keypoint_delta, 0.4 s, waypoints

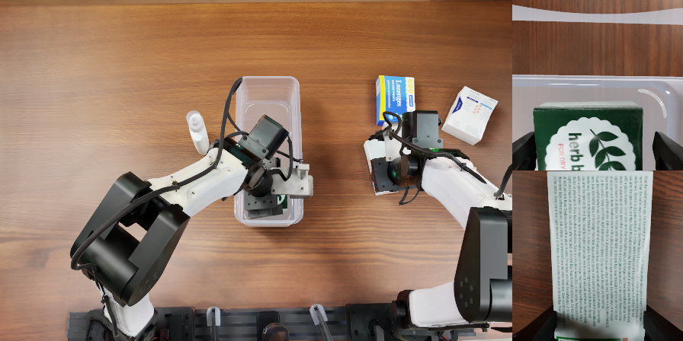R 278 889 274, -4 97 25, 99 0 15, 49. L 38 883 226, 36 93 -3, 0 -3 -100, 73. Camera 911, 0 95 30, 100 0 0

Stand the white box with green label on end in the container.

R497466501503501498494501500 L504445505500500496499499505
